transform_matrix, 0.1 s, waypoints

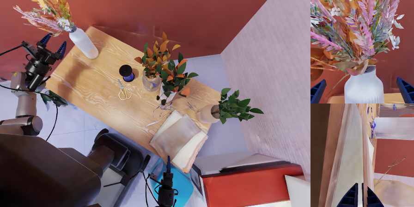R 181 -378 34, 89 38 -26, 24 11 97, 5. L 456 490 257, 99 -5 12, -5 -100 0, 95. Camera 290 -219 850, 18 10 -98, 48 -88 0
right matrix: -0.393 0.238 0.888 0.181 0.920 0.107 0.378 -0.378 -0.005 0.965 -0.261 0.034; gripper: 0.005
left matrix: -0.122 -0.051 0.991 0.456 0.007 -0.999 -0.051 0.490 0.993 0.000 0.122 0.257; gripper: 0.095

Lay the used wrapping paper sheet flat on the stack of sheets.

right matrix: -0.390 0.234 0.890 0.179 0.921 0.102 0.377 -0.378 -0.002 0.967 -0.255 0.033; gripper: 0.000
left matrix: -0.121 -0.052 0.991 0.456 0.005 -0.999 -0.051 0.490 0.993 -0.001 0.121 0.257; gripper: 0.096
